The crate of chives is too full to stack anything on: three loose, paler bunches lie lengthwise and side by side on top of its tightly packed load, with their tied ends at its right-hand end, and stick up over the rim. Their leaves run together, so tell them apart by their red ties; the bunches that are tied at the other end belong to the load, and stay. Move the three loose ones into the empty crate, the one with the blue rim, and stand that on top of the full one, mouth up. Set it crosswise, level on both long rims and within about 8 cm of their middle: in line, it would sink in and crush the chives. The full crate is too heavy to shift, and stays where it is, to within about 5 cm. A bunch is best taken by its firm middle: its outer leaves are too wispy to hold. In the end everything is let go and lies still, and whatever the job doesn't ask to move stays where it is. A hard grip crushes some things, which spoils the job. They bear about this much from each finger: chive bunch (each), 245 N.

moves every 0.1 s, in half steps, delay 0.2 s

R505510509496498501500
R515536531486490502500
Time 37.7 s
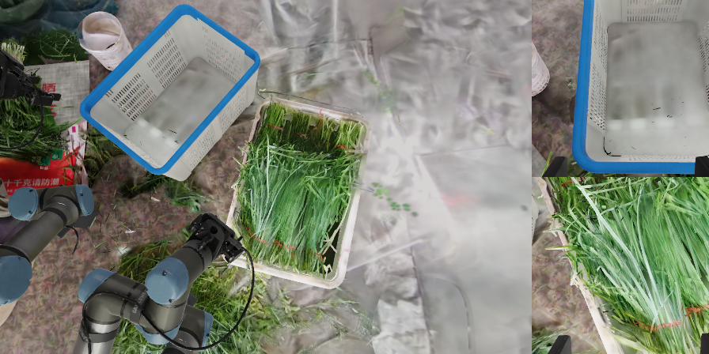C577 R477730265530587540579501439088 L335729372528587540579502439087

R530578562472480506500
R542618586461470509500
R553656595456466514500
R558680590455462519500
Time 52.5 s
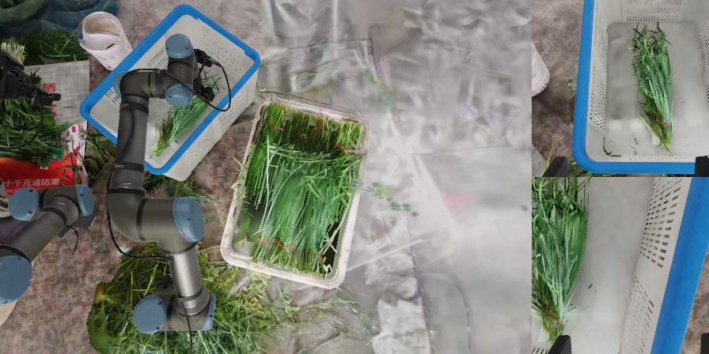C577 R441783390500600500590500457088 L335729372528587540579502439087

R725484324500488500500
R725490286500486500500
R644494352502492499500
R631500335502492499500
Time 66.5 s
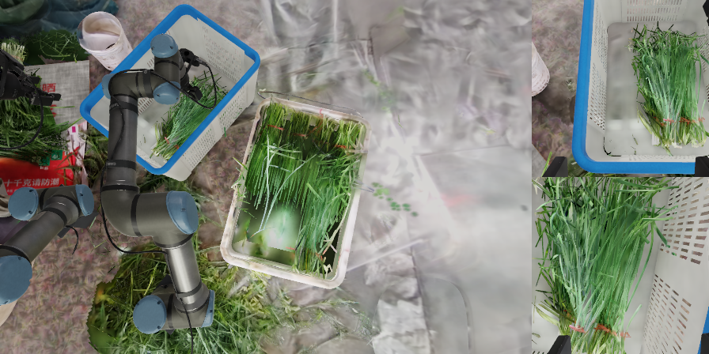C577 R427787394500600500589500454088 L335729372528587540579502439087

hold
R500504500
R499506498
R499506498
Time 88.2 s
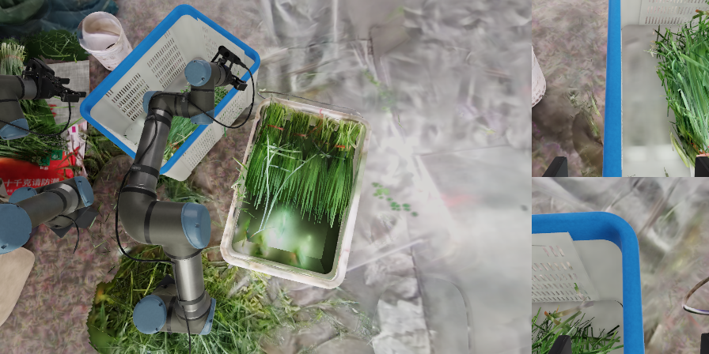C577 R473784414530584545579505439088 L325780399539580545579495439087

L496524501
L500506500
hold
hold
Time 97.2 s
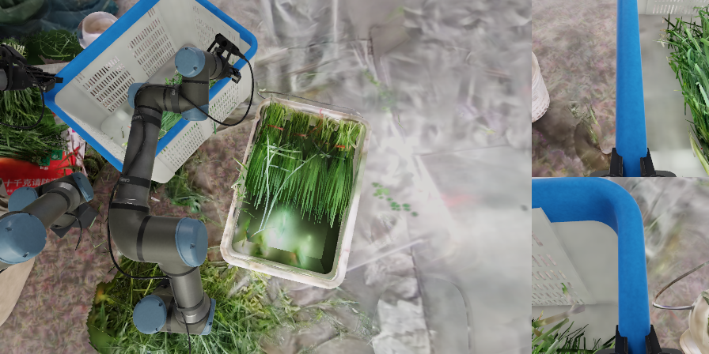C577 R475754404531584544577505436014 L322751394543579544577494436013

R498382457502504499490 L496384472502504499490
R504384453 L500386471
R517394450500504500490 L515398465502504499490
R530402444 L529406461
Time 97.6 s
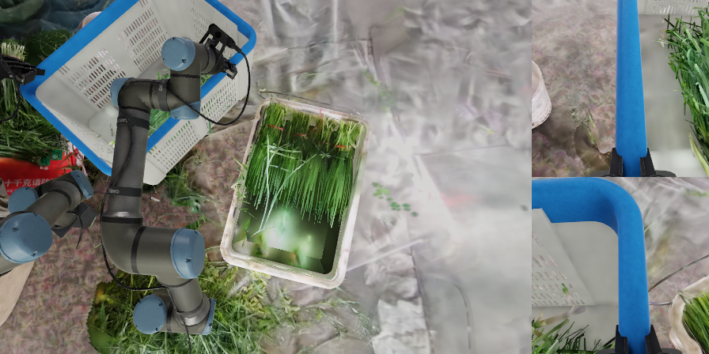C577 R474733396532584544575505435014 L321731389544579543575494434013

R542410441500504500490 L540414456
R546412440 L544414455500502500490
R529444461 L527446472
R514474484 L513476488
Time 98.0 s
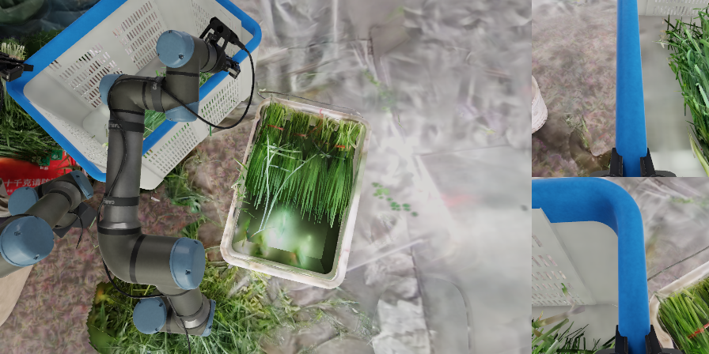C577 R479716386533584543574505433014 L326714382545579543574494433013

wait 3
R506500492500502500490 L506500500500502500490
R514500482500504500490 L515500500500504500490
R520500474500506500490 L521500500500506500490
R522498473502506499490 L521498500
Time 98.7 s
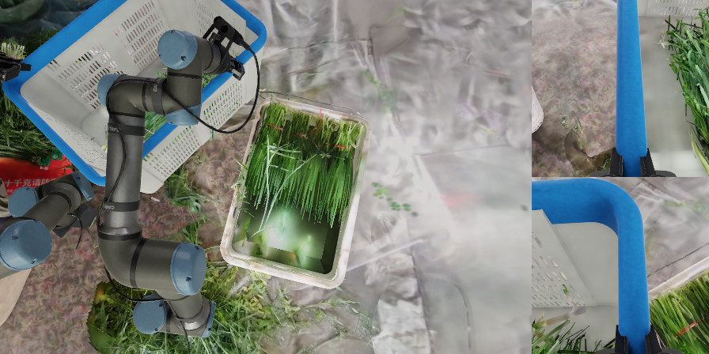C577 R482711382534584542573505432014 L329709380545579542573494432013

R520498474 L519498501501506502490
R520498474502506499490 L521498500
R520498474 L521500500500506500490
R520498474500506500490 L521500500500504500490
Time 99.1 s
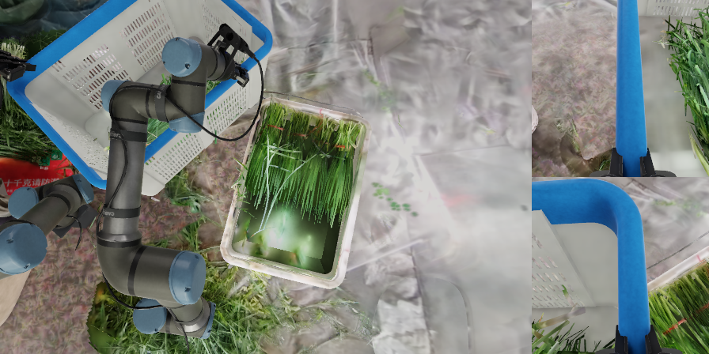C577 R486712377535584542571505430014 L333709380546579540571494430013

R513498480 L515500500
R515498479501504502490 L515500500500504500490
R515500479501504502490 L516500500502504499490
R520498474501506502490 L521498500502506499490
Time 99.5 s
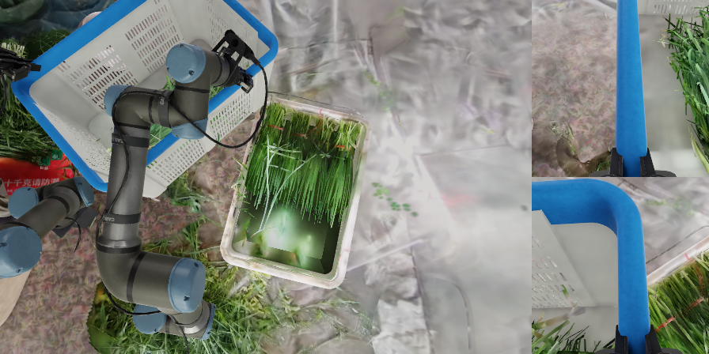C577 R489711373537584540569505428014 L336709379547579539569494428013

R522498473 L523498502500506500490
R519498472502506499490 L521500500
R519500472 L523500500500506500490
R520498474502506499490 L521498500
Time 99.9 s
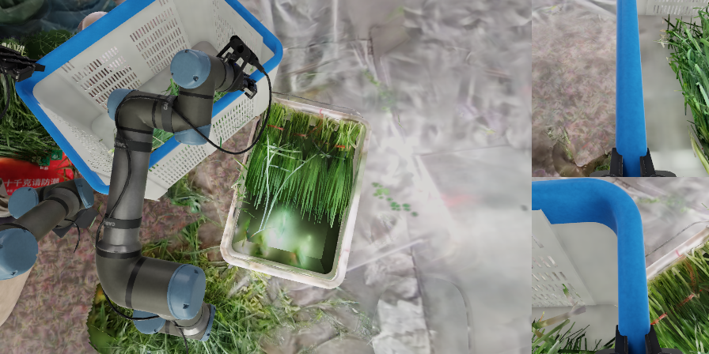C577 R492712368537584539567505426014 L340709379548579537567494426013

R522498473 L523500500500506500490
R514498482500504500490 L515500502
R513500480500504500490 L515500502500504500490
R515500479500506500490 L517498502502504499490
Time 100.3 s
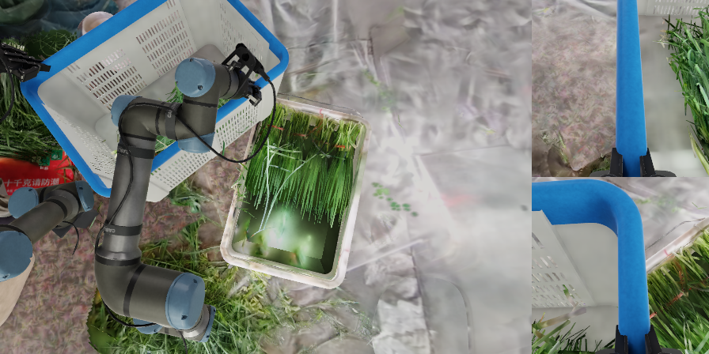C577 R496712364538584539565505424014 L344709379550579536564494424013

R521500471 L523498500502506499490
R520498474500506500490 L523498500
R519498472 L523500500500506500490
R519498472500506500490 L523500500
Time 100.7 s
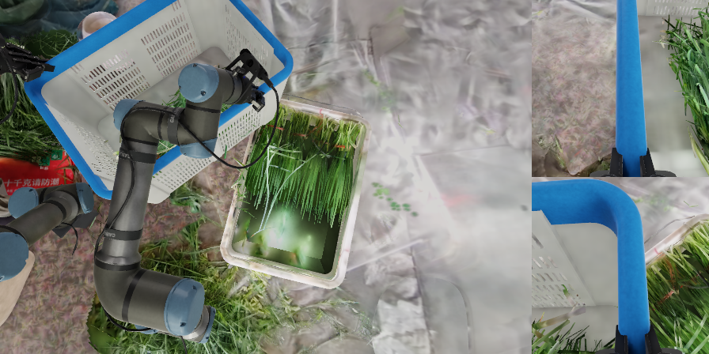C577 R499712360539584537563505422014 L347709379551579535562495422013

R519500470500506500490 L523500500500506500490
R519500472502506499490 L523498502500506500490
R513500480 L517498502
R516498481502504499490 L519498501
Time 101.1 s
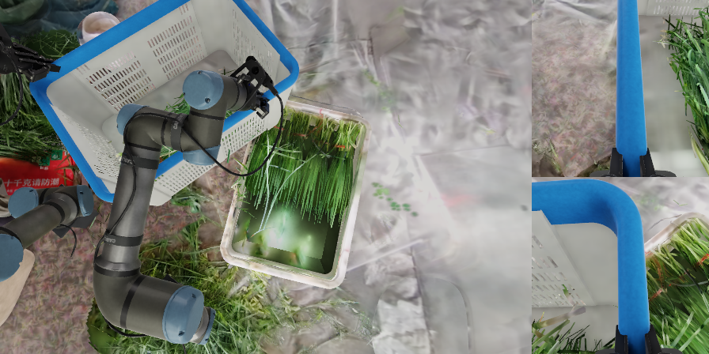C577 R502712354541584536560505420014 L351710379552579533560494420013

R517498479 L518498499502504499490
R519500472500506500490 L525498499
R519500472 L525500499500506500490
R520500474500506500490 L525500501500506500490
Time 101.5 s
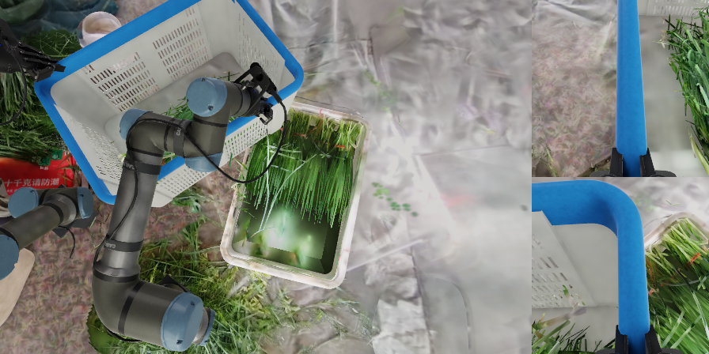C577 R505712350542584535558505419014 L354709379553579532558494419013

R519500472500506500490 L525500499500506500490
R517500472500506500490 L523498502502506499490
R519500472500506500490 L525498499
R513500480 L517496502
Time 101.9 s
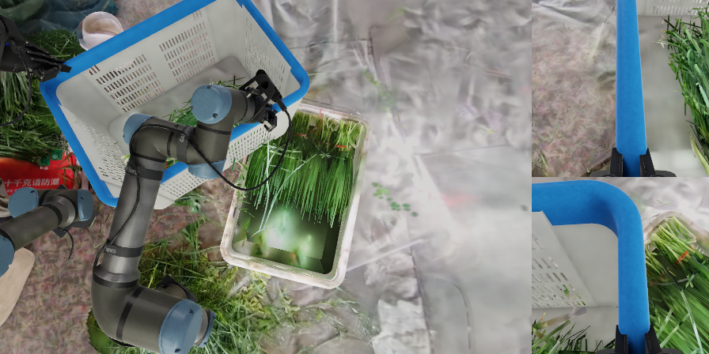C577 R508712346543584533555505417014 L359710379554579530555494417013

R515500479500504500490 L518496499500504500490
R514500477500504500490 L521498500
R519500472500506500490 L527498501501506502490
R519500472500506500490 L527500501501506502490
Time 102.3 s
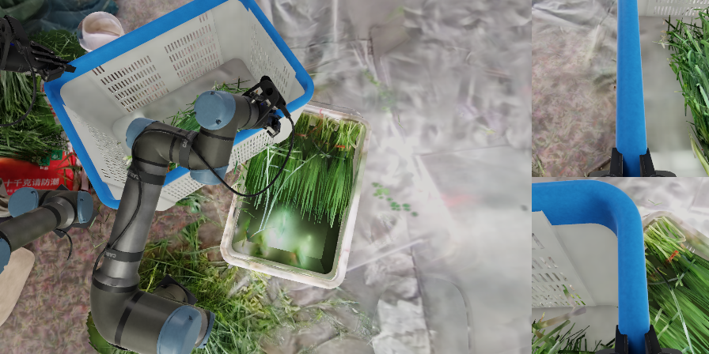C577 R511712341544584532553505415014 L362710379555579529553494415013

R517500472500506500490 L525498501500506500490
R517500470500506500490 L525498499502506499490
R519500470 L527496499502506499490
R519502470500506500490 L527498499502506499490
